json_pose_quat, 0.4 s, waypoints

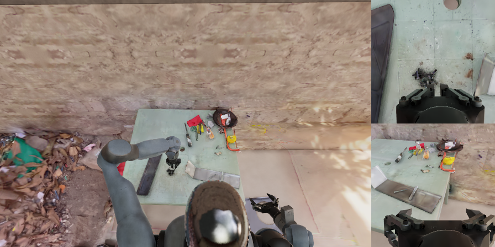R 292 -326 176, 77 23 -59, 25 -97 -4, 103. L 510 151 67, 2 1 -100, -4 -100 -1, 11. Camera -84 56 1256, 64 1 -77, 1 -100 -1
{"right": {"position": [0.292, -0.326, 0.176], "rotation": [0.076, -0.886, -0.104, -0.446], "gripper": 0.103}, "left": {"position": [0.510, 0.151, 0.067], "rotation": [0.005, -1.000, 0.021, -0.010], "gripper": 0.011}}

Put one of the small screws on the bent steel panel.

{"left": {"position": [0.522, 0.198, 0.041], "rotation": [0.002, -0.997, -0.079, -0.001], "gripper": 0.010}}
